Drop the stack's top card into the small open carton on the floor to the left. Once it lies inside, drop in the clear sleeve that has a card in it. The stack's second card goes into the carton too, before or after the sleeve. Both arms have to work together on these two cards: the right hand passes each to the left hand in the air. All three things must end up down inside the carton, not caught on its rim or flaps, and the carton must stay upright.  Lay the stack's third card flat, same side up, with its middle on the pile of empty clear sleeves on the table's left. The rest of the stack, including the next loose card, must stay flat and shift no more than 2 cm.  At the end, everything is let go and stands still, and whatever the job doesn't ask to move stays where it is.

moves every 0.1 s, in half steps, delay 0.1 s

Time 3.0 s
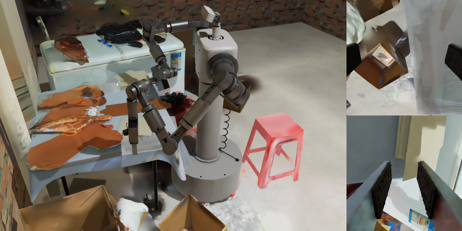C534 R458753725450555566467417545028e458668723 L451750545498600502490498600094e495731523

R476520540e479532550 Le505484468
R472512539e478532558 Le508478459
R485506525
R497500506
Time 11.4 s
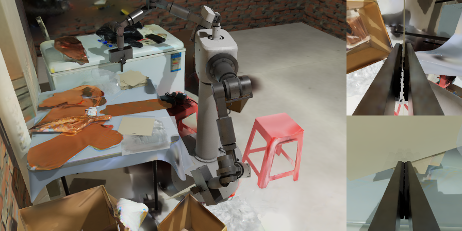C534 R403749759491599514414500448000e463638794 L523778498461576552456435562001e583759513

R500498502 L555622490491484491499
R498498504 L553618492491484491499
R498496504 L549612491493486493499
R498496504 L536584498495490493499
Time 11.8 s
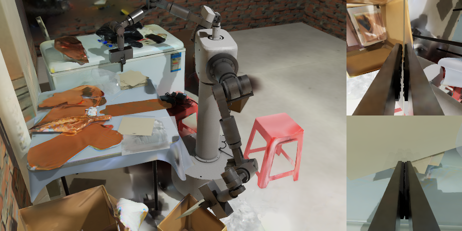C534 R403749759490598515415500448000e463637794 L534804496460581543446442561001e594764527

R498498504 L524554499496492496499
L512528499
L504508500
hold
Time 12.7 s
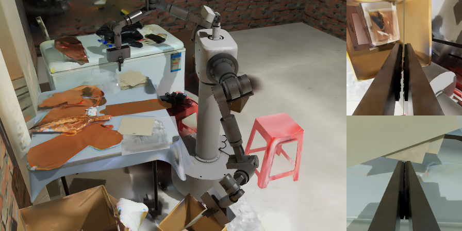C534 R398751764493599510414499449000e462641796 L537820497465587535439450562001e597767537

R495528508498500498500 L473582529484500482499
R500508500506502503500 L475580529484500484499
R504500496508500505500 L482560520487500489499
R505498494508498505500 L484542516491500491499
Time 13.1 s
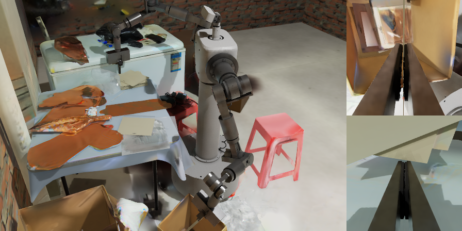C534 R398756765494599509414500450000e461645797 L532837503476594524434466567001e592771547

R513498489508500505500 L493520507496500496535e480508518
R520498482508500505500 L498504500500500498535
R527498477508498503500 L500500500500500500519
R533498473506498503500
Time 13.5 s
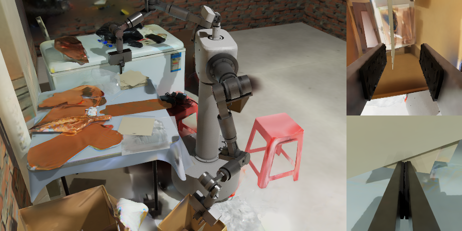C534 R401755762491598515414500450000e461641794 L530841504479595522433470568036e589772551

R533498471506500505500
R531496473508500505500
R533494471508498505500
R535496470508498505500
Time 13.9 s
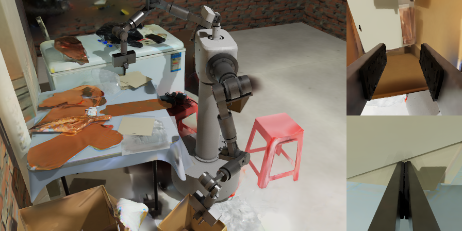C534 R408755756488597520414500450000e462636790 L530841504479595522433470568036e589772551

R542476462491520505514 Le487504507
R551452455477542508507e530466535 Le485504506
R562438450468556513500
R569434441466562514500
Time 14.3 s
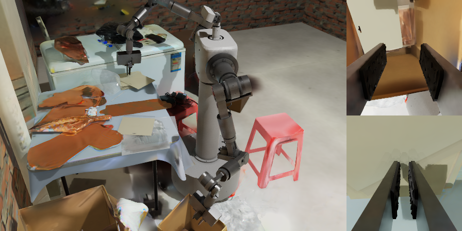C534 R419748748486598514405491470007e466629790 L530841503478595521433470568036e588773552

R579448436475554524508
R586464429486550535508
R590486425500540542509
R595500424509536547507
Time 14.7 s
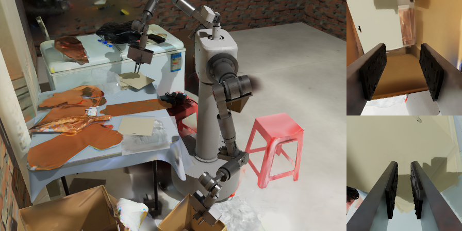C534 R435739734470595507406470515016e476614783 L530841503478595521433470568036e588773552

R592514425516540554507e533474192
R599528424524544561506e534544148 Le487504507
R571550439529544563500e481646190 Le485504506
R546568461532544562500e403774299
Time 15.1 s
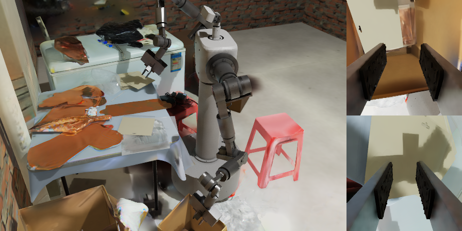C534 R450742723445578531431437535025e478613738 L530841503478595521433470568036e587773552

R528560483524528539500e393770424
R514546498516522524500e429712484
R508526501507510509500
R506510501
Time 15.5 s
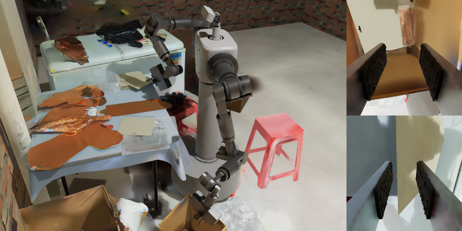C534 R455752719436556552457417535025e463656716 L530841503478595521433470568036e586773552

hold
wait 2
R487512509 L492474499504504502500
R476524518 L486446499508506505500
R471520523e471544547 L478408496511510507500
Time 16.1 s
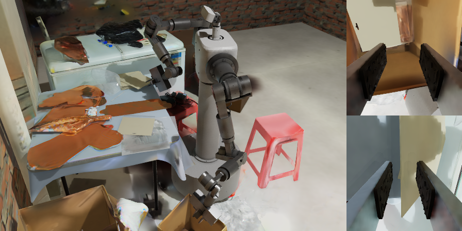C534 R453754720435555553458417536025e462660717 L530837504478594524434467568036e585773550

R469512527e465546561 L472382495513514509500
R484508518 L469372493515516512500
R495502506 L468368495515516512500
R502486496506500505487e495532506 L471368493515514512500
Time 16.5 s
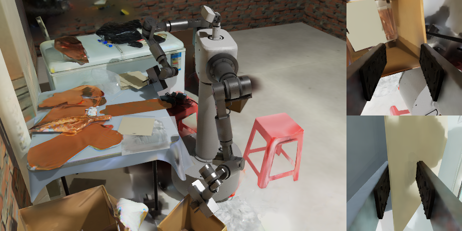C534 R448756724436555553458417536025e457666725 L524813504474589537444455570036e579770536

R507472495509500509487e498542498 L469368493515514514500
R506468499509500509492 L464366496515516514500
R500462500509500511495 L462368500517516512500
R496458502507500511500e500514500 L455374507517512510500e441454427
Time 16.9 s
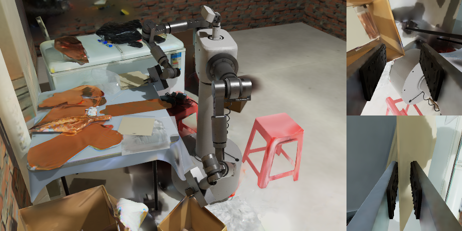C534 R449751724433548556463412531012e457670724 L517784503472582550456442569036e565764520

R494454503509500511500e495516508 L448372515515510512500e451452432
R491456509509500509490 L443378526515508510500
R489452509509500509490 L436384535517506508500
R498422504504492502500 L429392545517504508500e458460461
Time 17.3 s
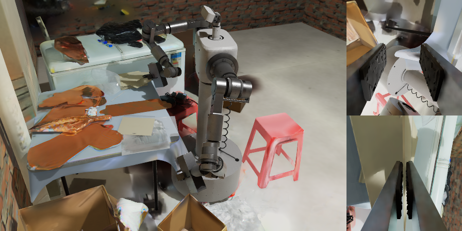C534 R447741725429538559471408525002e457669724 L506758508470573562464431563036e551754507

R508400497496482496500 L424402552517502506500e484464462
R504380484494476495500 L425408558518500504500
R497370474496470496500 L421410560518498504500
R467396434498464502500 L419410562518498504500e462468482
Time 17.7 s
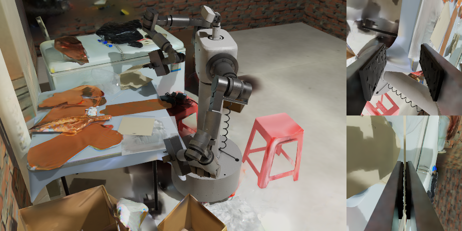C534 R448719722422541547464409521001e459651728 L489737519468563571466422553036e541747501

R440432401499460506500 L419412562518498504500e462468484
R438454383499458508500 L421416566518498504500
R441466375497460510500 L418418570516498504500
R454474366491460507500 L417428578516496502500
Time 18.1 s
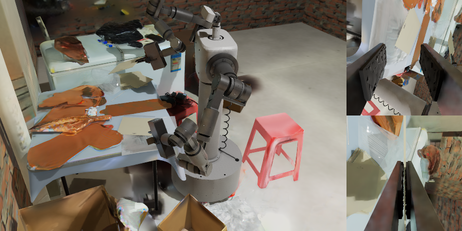C534 R437705701410539522463408510001e464634732 L472719533465552578467415541036e530741501

R468480364487460505500 L419434584516496500500
R477484361485462504500e492514501 L418444592516496500500
R485488362486464502500e484530502 L419454596516496500500
R491492360482462500500 L423464602514496499500e429504577
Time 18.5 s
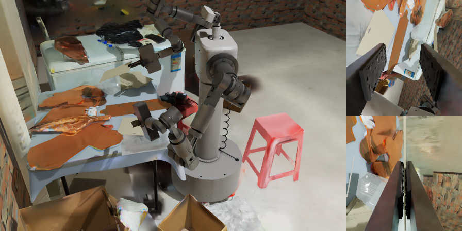C534 R430701671407535491464407507001e465632732 L454706552462542582465411529036e515738509

R495492361482464500500 L424474607512496499500e434508588
R497492363482466500500 L424480613512496497500
R498492369484466500500e476554501 L428484611512496497500
R500496401488474501500e475554505 L430486609512496497500
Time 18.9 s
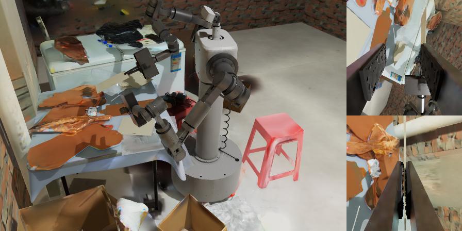C534 R429699641413532462462408509001e463638731 L437701575460535585463409519036e502740526

R499500436490484499500 L433486603512496497500
R497500468496492500500 L449488579508496499500
R499500492 L466492553506498499500
Re494514503 L483496524e488498533
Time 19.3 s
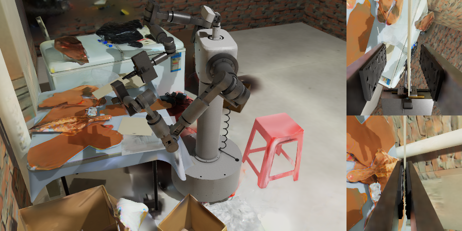C534 R429698629418530451461408510001e460645731 L425698594458529586461409511036e496741541

Re494514503 L495500506e494498515
hold
hold
hold
